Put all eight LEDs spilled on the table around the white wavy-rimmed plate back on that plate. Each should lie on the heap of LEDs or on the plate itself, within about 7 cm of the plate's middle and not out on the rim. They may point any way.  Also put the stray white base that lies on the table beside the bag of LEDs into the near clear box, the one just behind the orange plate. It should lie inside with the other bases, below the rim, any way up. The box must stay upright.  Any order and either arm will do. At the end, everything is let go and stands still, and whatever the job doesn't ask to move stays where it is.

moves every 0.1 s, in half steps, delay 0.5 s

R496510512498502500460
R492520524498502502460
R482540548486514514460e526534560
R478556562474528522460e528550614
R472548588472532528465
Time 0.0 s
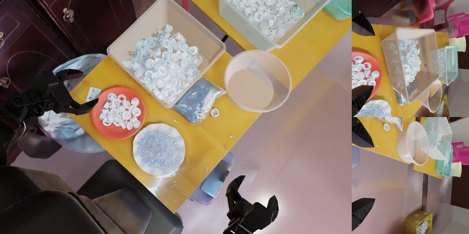C579 R567722243548556567582497443095e485678139 L442725317568559544554501416095e367659216

R470554588470536536476
R480554584470538540488
R478566578466544548500e628502634
R474574582466548554500e626486640
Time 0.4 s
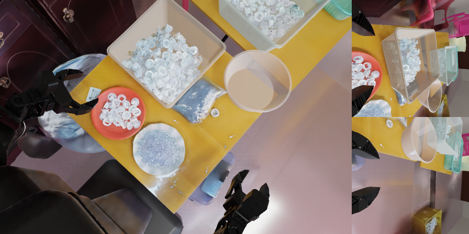C579 R564731249551568553575497434048e489682150 L442725317568559544554501416095e367659216

R472582582464550558500e622468644
R478576566472540548500e596460620
R488562550482528532500e566460588
R494544528492512514500
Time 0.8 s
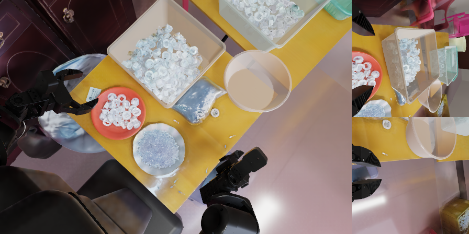C579 R558741264541586530557501418025e503687175 L442725317568559544554501416095e367659216

R496528516
R496516506
R498504504e512496502
Re512496500
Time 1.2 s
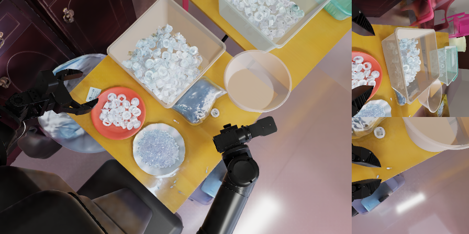C579 R553756278514599506530501405025e520683194 L442725317568559544554501416095e367659216

R504500498
hold
hold
hold
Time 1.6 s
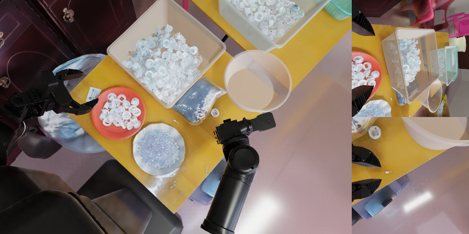C579 R552760280513599505530501405025e523680199 L442725317568559544554501416095e367659216

hold
R504504500498498502500
R506510502496496506500
R508508504498496506500
R508508504498496506500e538480510
R508512502498496508500e544476514
R516510500496494504500
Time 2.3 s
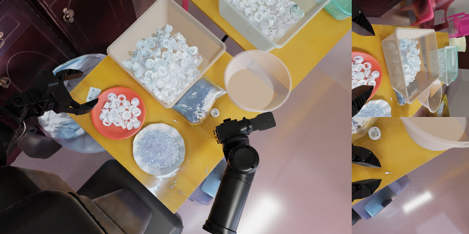C579 R553760280513599504530500405025e525679200 L442725317568559544554501416095e367659216

R508510502496494506500
R506510504496494508500
R502508504498496506500
R504508504498498504500e522478518
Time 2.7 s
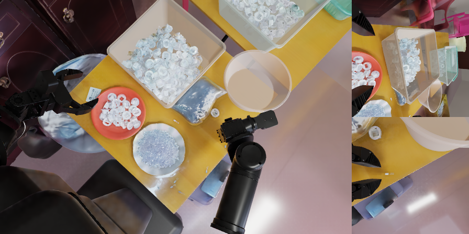C579 R554762280507600503533501406025e530676203 L442725317568559544554501416095e367659216

R500512502e520476518
R514510498498496498500
R506514500
R504512502
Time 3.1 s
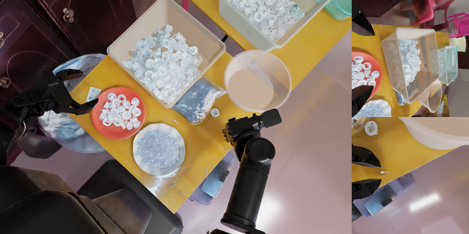C579 R556764280502600501536500407025e534672207 L442725317568559544554501416095e367659216

R498510502
R498508500
R498506502
R498506502e506490508
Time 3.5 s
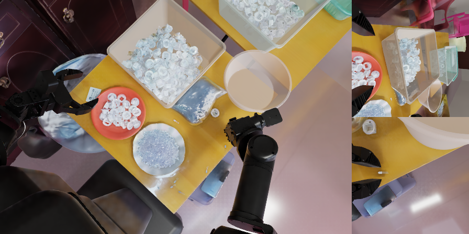C579 R556767281501600500538500407025e537669210 L442725317568559544554501416095e367659216

R498504504
R504506498
R500506500
R498506502
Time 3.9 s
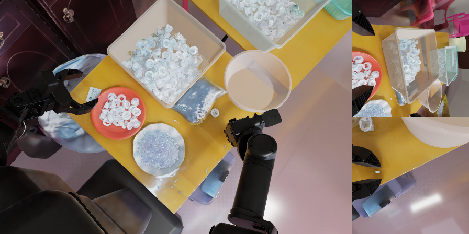C579 R556769280500600500538500407025e537667211 L442725317568559544554501416095e367659216

R498506502
R498506502
R498506502
R500504502
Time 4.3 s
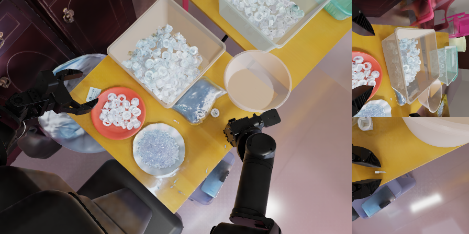C579 R555770280500600500538500407025e537667212 L442725317568559544554501416095e367659216

R498504502
R500500500
hold
hold
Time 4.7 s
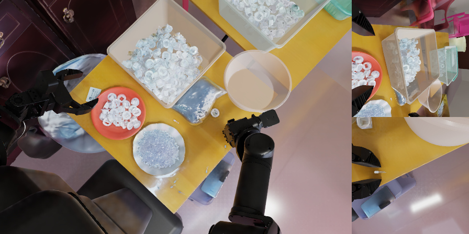C579 R555771280500600500538500407025e537666213 L442725317568559544554501416095e367659216

hold
R498502500500500500476
R500502500500500500476
R500500498500500500485
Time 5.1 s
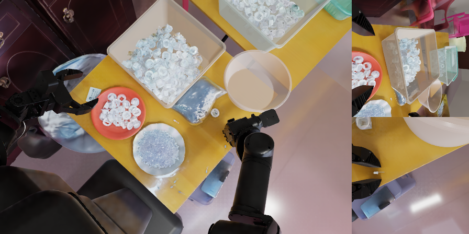C579 R555771281501600500538500407024e537666214 L442725317568559544554501416095e367659216

hold
hold
hold
hold
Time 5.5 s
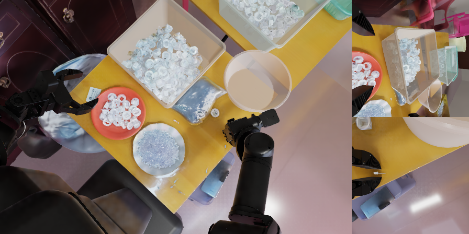C579 R555771281501600501538500407004e537666213 L442725317568559544554501416095e367659216

hold
hold
hold
R494484498
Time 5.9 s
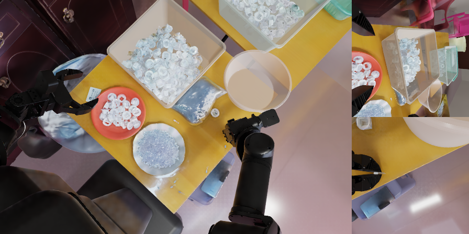C579 R555771281501600501538500407004e537667211 L442725317568559544554501416095e367659216

R490466498
R460452500506492502498
R430444498510484504498
R398458490512476506498
R384470488512472506498e492528438
R376484484512468508498e494520448
R378492482512466506498
R376498482512468508498
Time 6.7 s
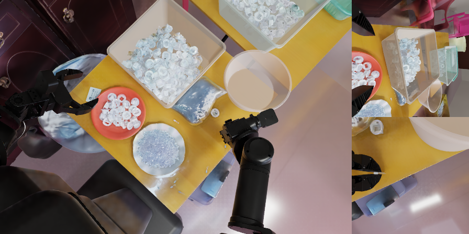C579 R548763279499600502542502409004e537672202 L442725317568559544554501416095e367659216

R376500482510470510498
R388504482508474508498
R396504484508476508498
R412508488506482506498e492504496
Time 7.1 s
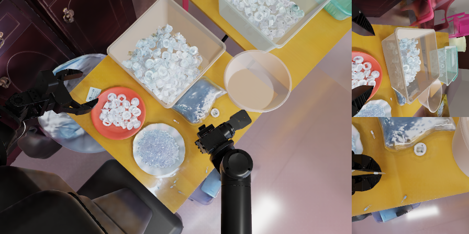C579 R524759275493599509560512421004e534678191 L442725317568559544554501416095e367659216

R430510490504488504498e494502502
R460512494502494500498
R476514500
R486510502
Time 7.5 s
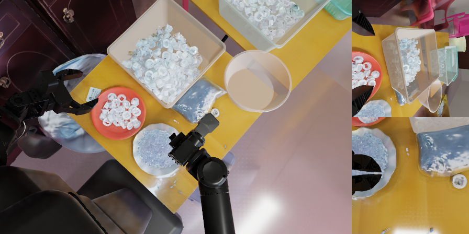C579 R501760272485598514573520434004e530681186 L442725317568559544554501416095e367659216

R494504500
hold
hold
hold
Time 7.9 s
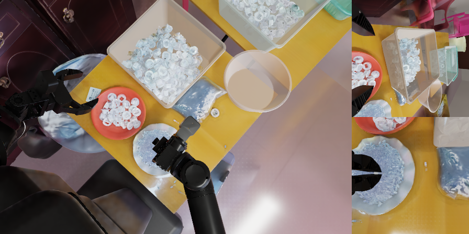C579 R491763270483598514575522438004e528682186 L442725317568559544554501416095e367659216

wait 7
R502498502500500500514
R502498502500500500509
R512488500500498500510
R522478500500498500505
R564478500498492496511
R592484498494482492509e562466524
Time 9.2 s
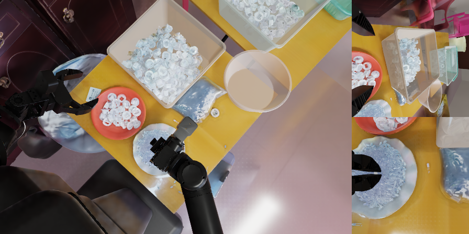C579 R490763270483597514575522438005e528682186 L442725317568559544554501416095e367659216

R622492500492476486506e572454540
R626498500492470486500
R628504498492468484500
R630506496494468482500
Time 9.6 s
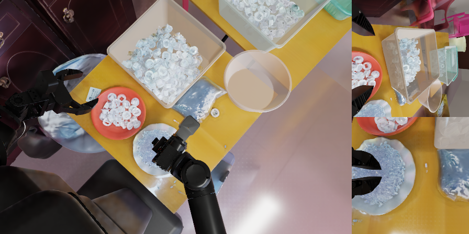C579 R494760270482597513578522441017e532680188 L442725317568559544554501416095e367659216

R624506496494468484500
R622506494494472486500
R604504498496480488500
R584504496496484490500
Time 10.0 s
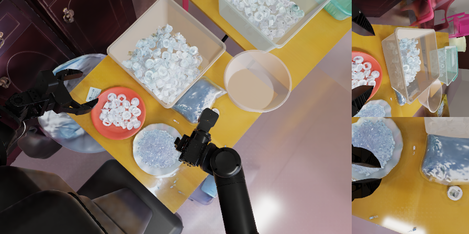C579 R518759269489599505590512459023e543671196 L442725317568559544554501416095e367659216

R558504494498492494500
R540502496
R522504496
R512500498
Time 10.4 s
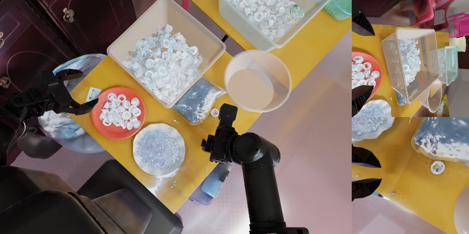C579 R541761269498600501598503478023e550662203 L442725317568559544554501416095e367659216

hold
hold
hold
R504510506
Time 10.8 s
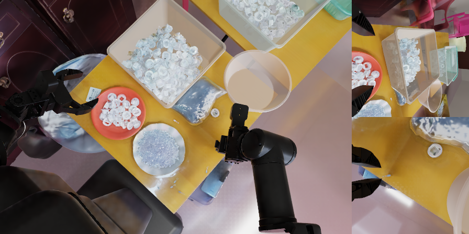C579 R549761269500600500598500482023e552658206 L442725317568559544554501416095e367659216

R506520512
R504530514
R506538510
R504536504
R504528500
R502518500
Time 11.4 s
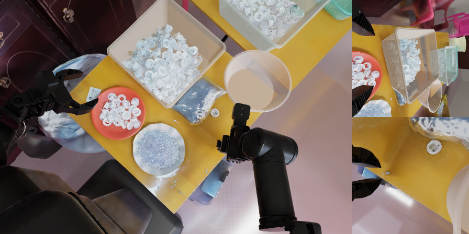C579 R550763270500600500598500482023e551658208 L442725317568559544554501416095e367659216

R502514500
R502508500500498500478
R502502498498498500478
R502502498498500500486
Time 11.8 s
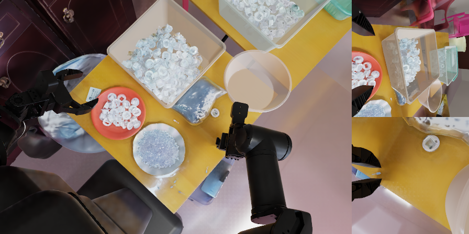C579 R550769272500600500598500482023e547658213 L442725317568559544554501416095e367659216

R500502496
R500502496
hold
R496484496
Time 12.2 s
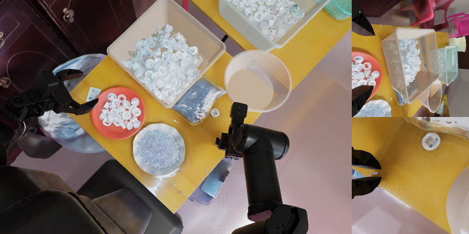C579 R550771272500600500598500482004e546658214 L442725317568559544554501416095e367659216

R492466496
R454450500502506506497
R418442500504510510497
R386460496506512516497
R374476496506514518497
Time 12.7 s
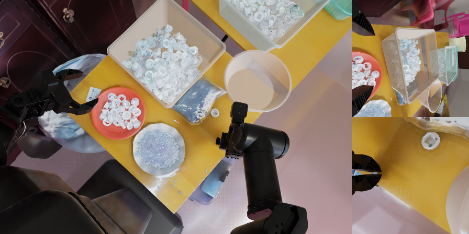C579 R550770271500600499598500482004e546659213 L442725317568559544554501416095e367659216

R366492490506516518497
R368498492506518518497
R374504490504516516498
R384504492504512514497
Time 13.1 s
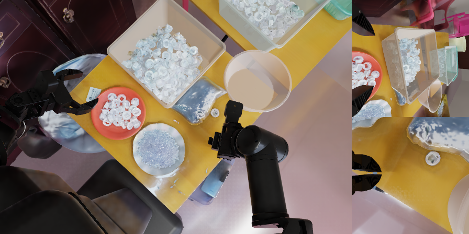C579 R537760271495600501597505476004e548662205 L442725317568559544554501416095e367659216

R402508494504508510497
R422512494504506508497
R450516496
R468518496
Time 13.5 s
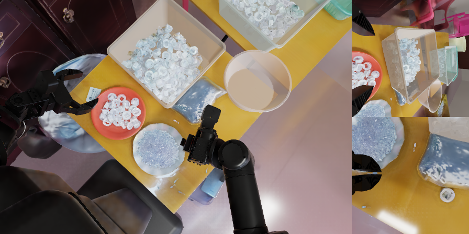C579 R511759269485599506592516464004e542672197 L442725317568559544554501416095e367659216

R486512500
R494504498
hold
hold
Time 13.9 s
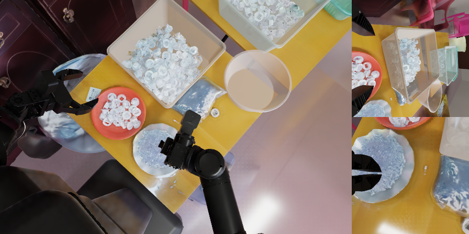C579 R495762268479597509589523461004e536677193 L442725317568559544554501416095e367659216

R498500500500500500514
R498500500500500500509
R506490496500500500510
R514478492
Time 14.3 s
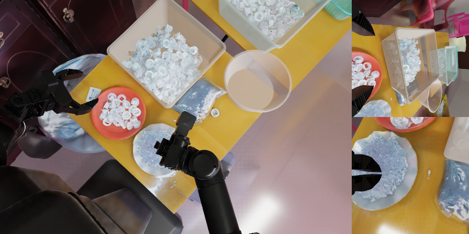C579 R494763268479597509589523461004e534678193 L442725317568559544554501416095e367659216

R546478476498498494511
R570482460496496488509
R590492452494492484506
R598496450494490482500
R600502450494492480500
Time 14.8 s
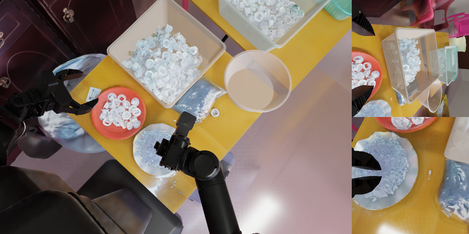C579 R495761267479597509589523461014e536677191 L442725317568559544554501416095e367659216

R594506450494492482500
R576506458496492486500
R564506466498494490500
R542504478
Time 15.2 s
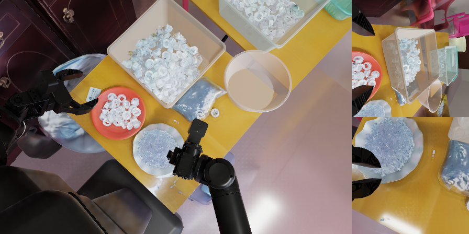C579 R509759258487599504592513464023e542675186 L442725317568559544554501416095e367659216

R532502486
R514498496
R508498500
R502496504
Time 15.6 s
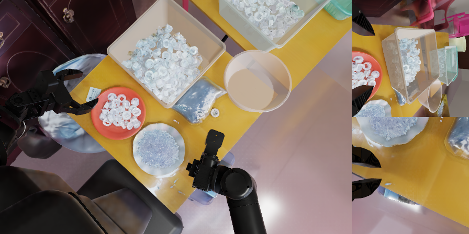C579 R526761249499600500595501468023e548671180 L442725317568559544554501416095e367659216

R504498502
R504498502
R504498502
R502498504
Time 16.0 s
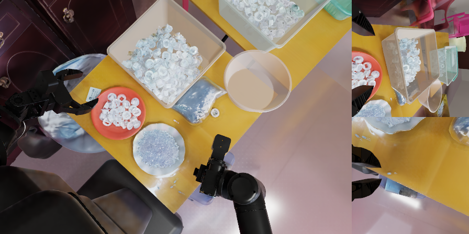C579 R531762246500600500595500469023e551670178 L442725317568559544554501416095e367659216

hold
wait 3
R502510506500498500500
R504520512500494500500
R504532510498492500500
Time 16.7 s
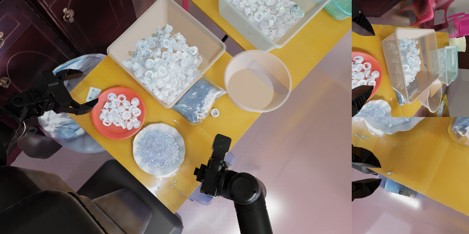C579 R531761246500600500595500469023e551670179 L442725317568559544554501416095e367659216

R504538508498492500500
R502534502
R500528498
R500520498
R500514498
R500508500500500500478
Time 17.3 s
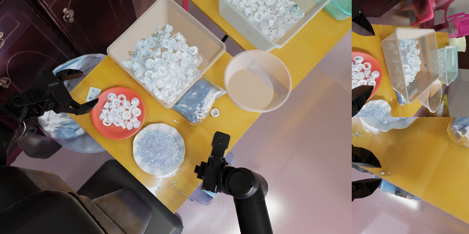C579 R532767249500600500597500474023e550670182 L442725317568559544554501416095e367659216

R498504498500500500478
R500502498500500500486
R500502496
R500502496
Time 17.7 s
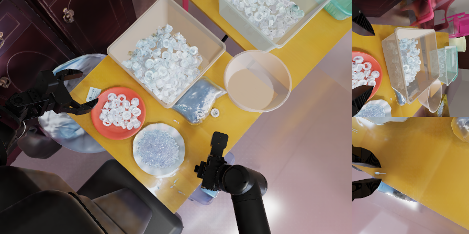C579 R533771249500600500597500475023e549670185 L442725317568559544554501416095e367659216

R500502496
R498486498
R494470500
R466452516502506506498
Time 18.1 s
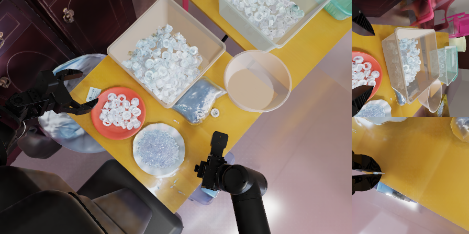C579 R532771249500600500597501475004e549670185 L442725317568559544554501416095e367659216

R442442528504510510498
R414456542506512514498
R396472550506514516498
R386486550506514518498e442536518
R388494550506514518498e438536518
R398502544506514514498
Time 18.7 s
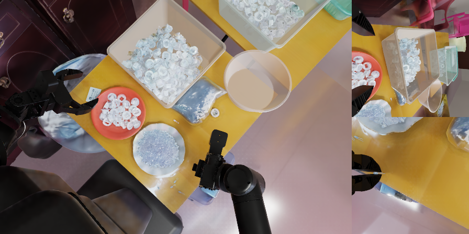C579 R527763251497600500596503471004e547671184 L442725317568559544554501416095e367659216

R412506540504512512498
R428512530502508510498
R442516524502504506498
R462518512
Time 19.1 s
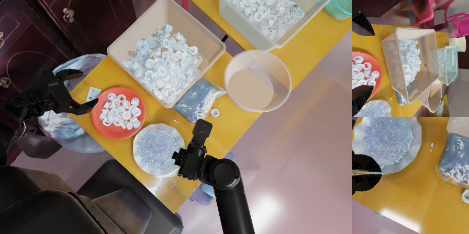C579 R505759262486599506591515462004e539676187 L442725317568559544554501416095e367659216

R474518506
R490512502
R494504500e508496504
Re510496502
